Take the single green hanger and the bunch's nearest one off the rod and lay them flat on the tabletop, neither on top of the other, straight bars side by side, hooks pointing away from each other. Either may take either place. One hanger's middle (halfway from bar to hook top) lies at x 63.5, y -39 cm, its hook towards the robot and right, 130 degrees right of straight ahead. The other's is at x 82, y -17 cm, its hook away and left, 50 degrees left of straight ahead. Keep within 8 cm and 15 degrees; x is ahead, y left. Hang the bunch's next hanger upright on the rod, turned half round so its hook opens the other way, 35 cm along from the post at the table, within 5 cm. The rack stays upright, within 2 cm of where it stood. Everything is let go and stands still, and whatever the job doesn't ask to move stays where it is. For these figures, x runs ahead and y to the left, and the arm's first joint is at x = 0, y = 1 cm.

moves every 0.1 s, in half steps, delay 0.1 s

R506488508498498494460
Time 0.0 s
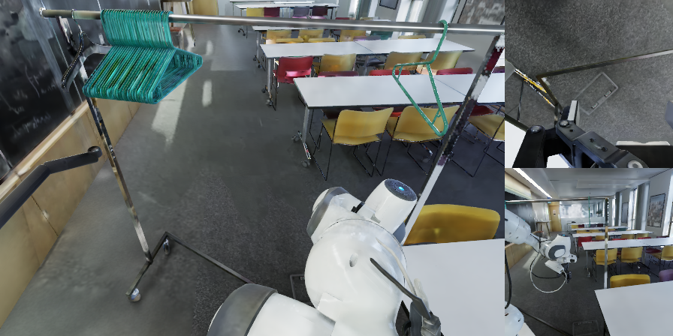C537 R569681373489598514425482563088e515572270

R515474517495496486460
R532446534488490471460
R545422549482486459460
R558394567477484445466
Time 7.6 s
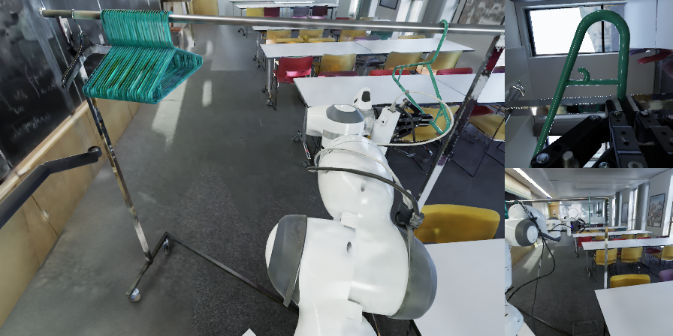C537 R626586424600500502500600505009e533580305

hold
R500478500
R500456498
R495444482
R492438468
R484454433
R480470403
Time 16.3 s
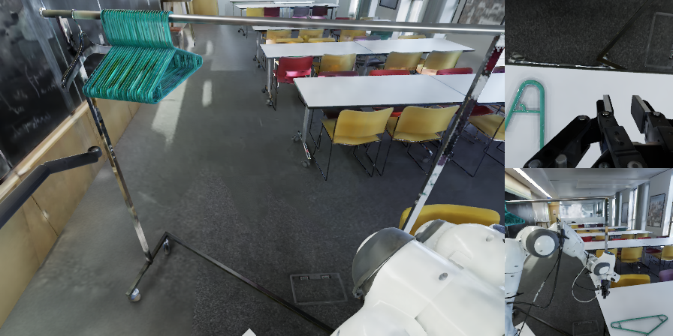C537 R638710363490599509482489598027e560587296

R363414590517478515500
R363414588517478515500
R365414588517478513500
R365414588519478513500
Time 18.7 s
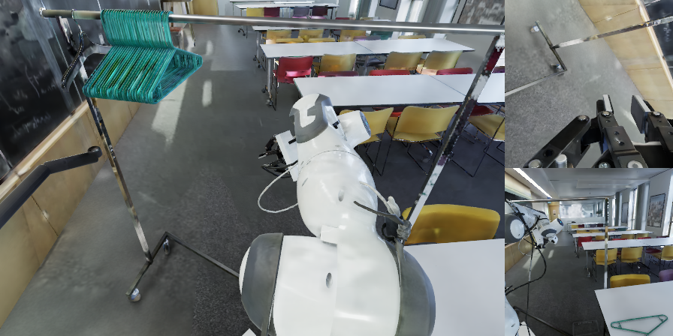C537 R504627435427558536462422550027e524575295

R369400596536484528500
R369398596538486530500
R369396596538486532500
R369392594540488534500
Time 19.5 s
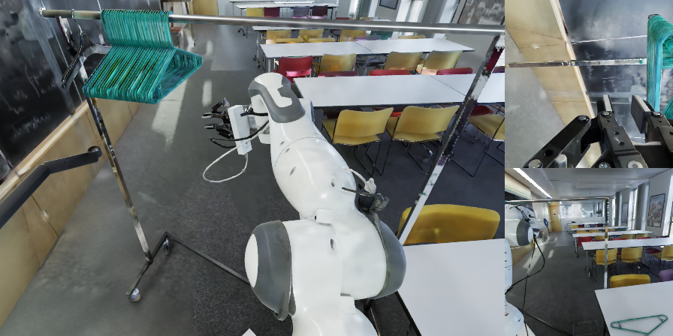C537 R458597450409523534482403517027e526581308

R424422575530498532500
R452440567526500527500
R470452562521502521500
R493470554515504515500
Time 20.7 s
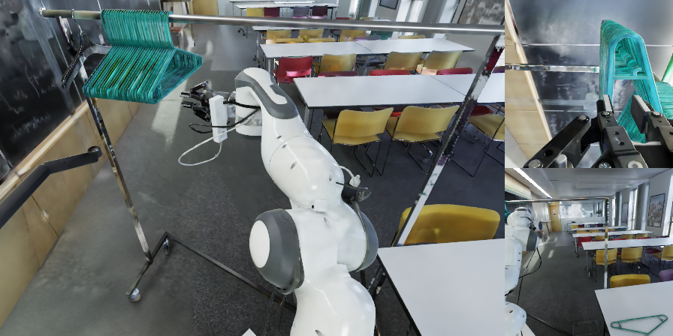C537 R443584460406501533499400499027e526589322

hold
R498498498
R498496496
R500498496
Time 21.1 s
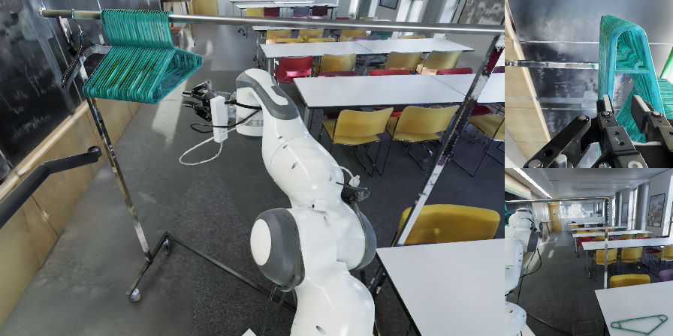C537 R443584462406500534500400498027e526590323

R500500496
R502502496
R502502496
R483502509498498498500
R463502520
R442504533500496498500
R431508546498494498500
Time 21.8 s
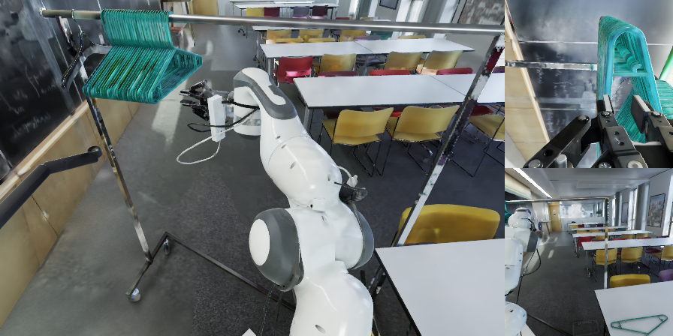C537 R440583462406500534499400497027e525591324

R437508548496494500500
R449508547
R462508540
R468506534
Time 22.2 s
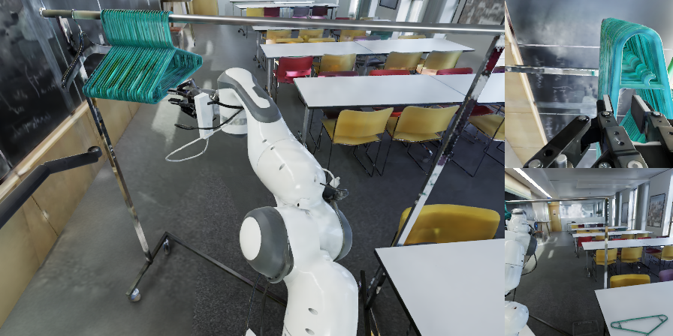C537 R430584466405500532499400497027e521597331

R481504525
R491504519
R499506516
R503508512
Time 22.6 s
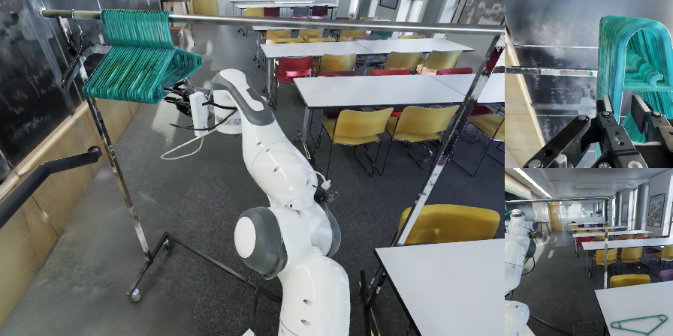C537 R427583469405499531500400497027e518601334

R503510510
R500508504
R498506500
R498502496
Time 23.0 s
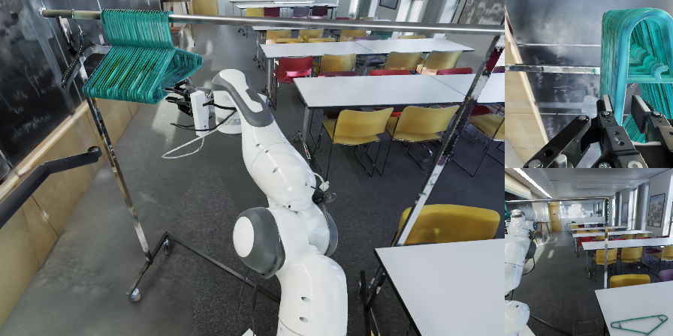C537 R427584470405500532499400499027e517602336

R498500496
R500500494
R500500496
R502502496
R502500496
hold
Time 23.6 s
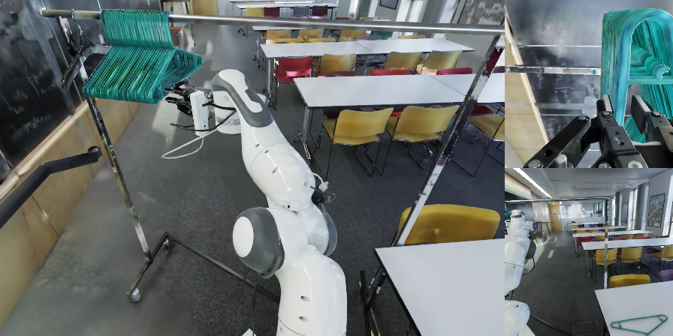C537 R427584470405500532499400499027e517603336

R502500498502500500473
R502500498502500500473
R502500498502500500476
R502500498502500500485
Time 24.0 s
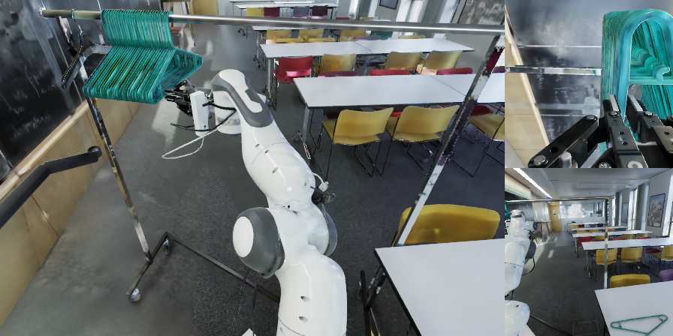C537 R427584470405500531499400499012e517603336

R502500498500500500492
R502500498500500500492
R502500498500500500492
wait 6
R502486496
R504470494
R514456491
R523448489
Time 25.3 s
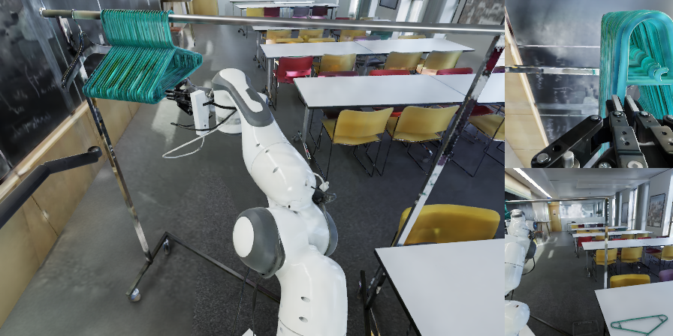C537 R427583470405500531499400498009e518602335

R553456483
R581468477
R597484472
R600494468
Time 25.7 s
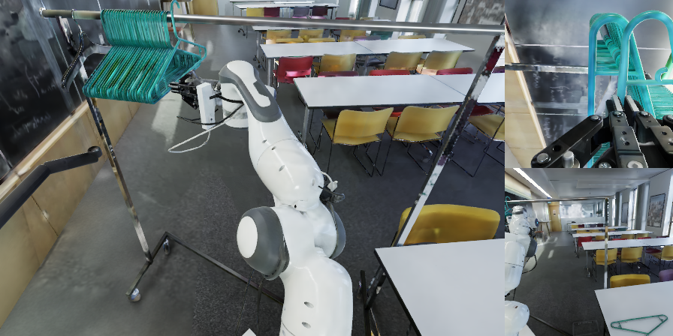C537 R433577468405500531499400497009e520599333

R578498467
R556500471
R525502479
R505500484
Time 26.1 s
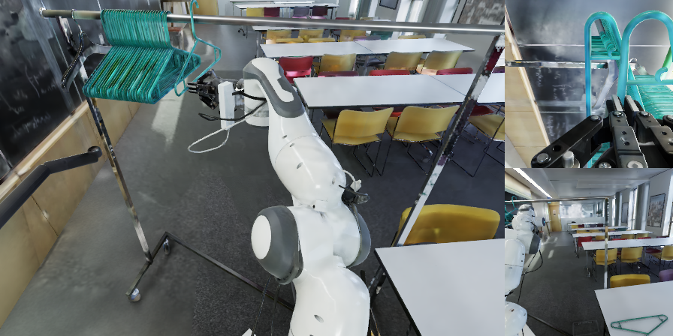C537 R448576464405500531499400499009e527594327

R493498490
R492496492
R496492496
R498490498
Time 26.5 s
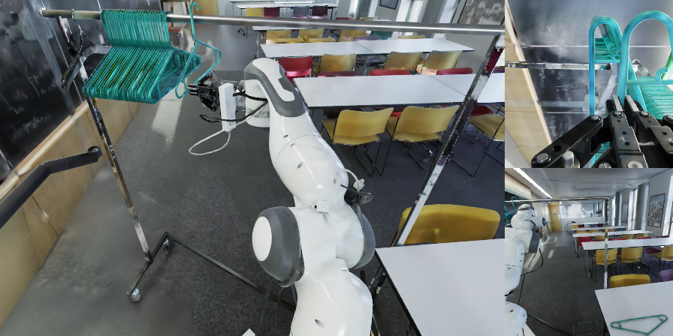C537 R448577463405501531499400500009e527592325

R500490500
R500494502
R500496502
hold
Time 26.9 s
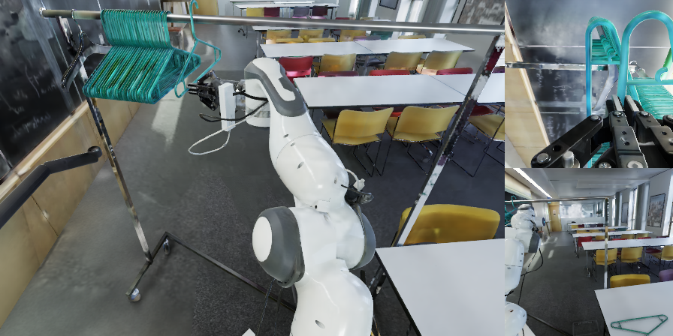C537 R448576462405500531499400499009e527592325

hold
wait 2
R509500479
R515500455
R531502418
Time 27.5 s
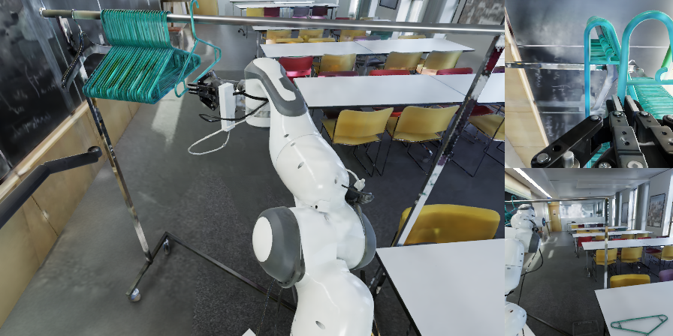C537 R449575462405499531501400499009e527590323

R543506383500500494492
R567528376497498484492
R585552381494500474492
R610580393490502467492
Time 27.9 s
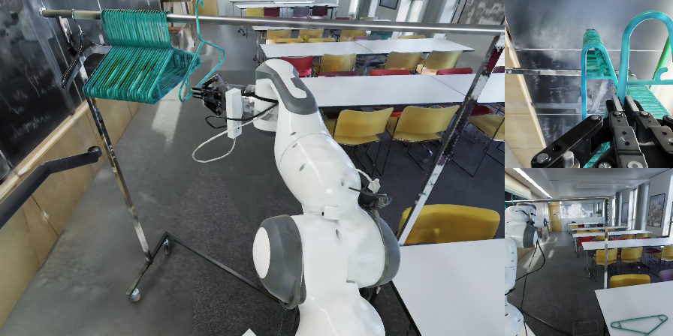C537 R455576450405499531500400498009e528582311

R628594400488502463492
R641602404484502463492
R643604405482504463492
R639604406480504465492
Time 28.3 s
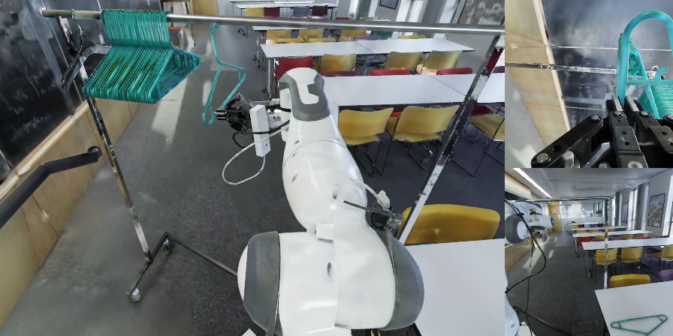C537 R475590437407517533484401505009e523576297

R633604406478506469492
R629602406474508471492
R627602406472508474492
R627602408470510474492
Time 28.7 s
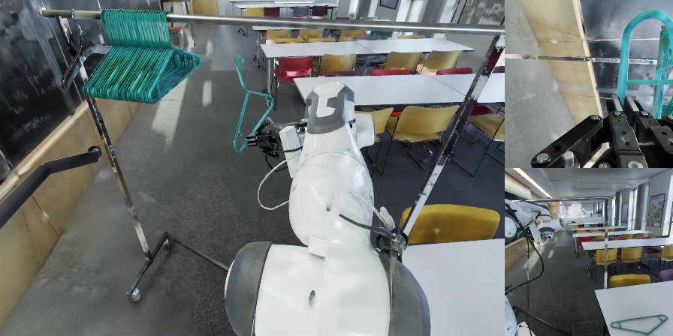C537 R498607426413534535471406517009e520574289

R627600410471510476492
R625600412469512478492
R625598414467512480492
R625598416465512480492
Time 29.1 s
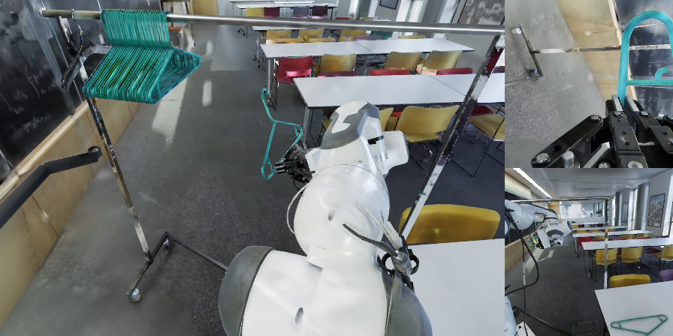C537 R520624415421549537462413533009e518573285

R625596418463512482492
R628596422461514482492
R628596428461516482492
R632598434461518482492
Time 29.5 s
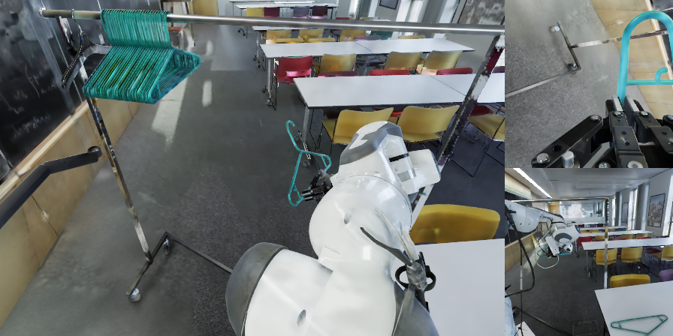C537 R540641402429562535458424550009e520573284

R637600442461518482492
R639604446461520482492
R641604450463520482492
R645606451463520480492
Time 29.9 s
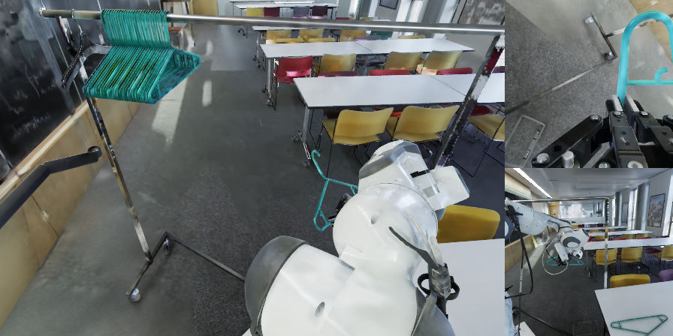C537 R561657390439574530457438566009e525573285

R647606453463520480492
R650606455465520478492
R652604459465520478492
R656604463467520478492
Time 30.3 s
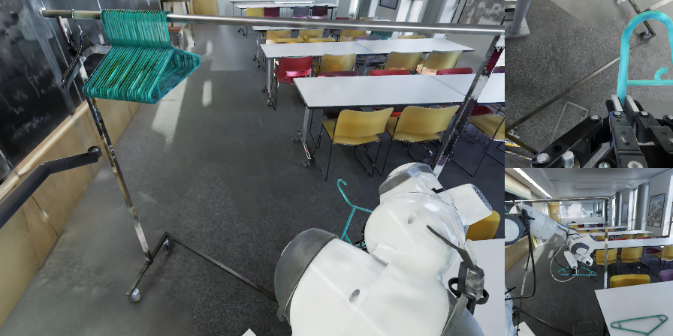C537 R582674380451584523460454579009e533575288

R660602464469520478492
R664602468471522476492
R669604470472522474492
R671604472472524474492
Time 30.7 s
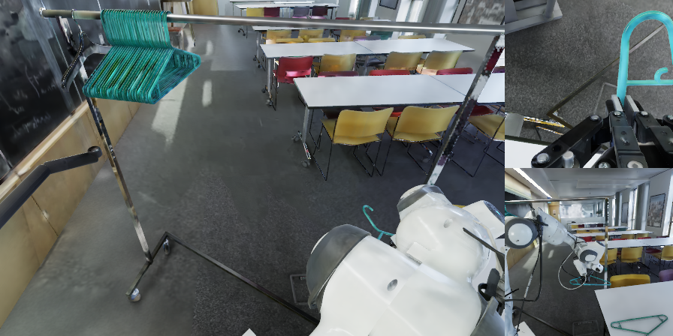C537 R604690370463592516465471589009e544578291

R671606474474524471492
R675606474476524471492
R675608476478524469492
R677610478480524467492
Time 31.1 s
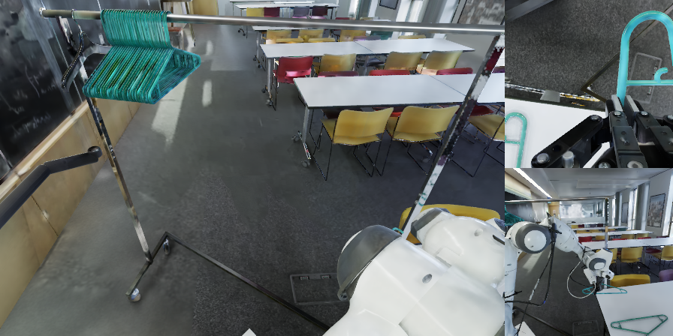C537 R627705361478597510473484595009e555584294

R677610482482526465492
R671606486484524465492
R666602490486524465492
R642596498488520471492
